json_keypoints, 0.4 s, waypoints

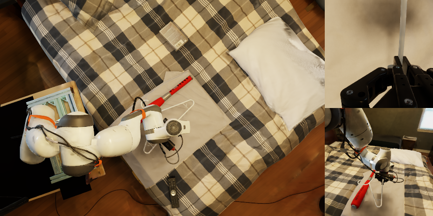R 569 -172 120, 1 0 -100, -45 89 -1, 8. Camera 519 -148 1475, 3 7 -100, 94 -33 0
{"arm": {"points": [568.4, -172.0, 239.6, 575.2, -184.9, 119.7, 562.7, -160.0, 119.6]}}

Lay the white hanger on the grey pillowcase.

{"arm": {"points": [595.8, -300.7, 221.0, 599.7, -309.9, 101.0, 591.0, -291.8, 101.0]}}
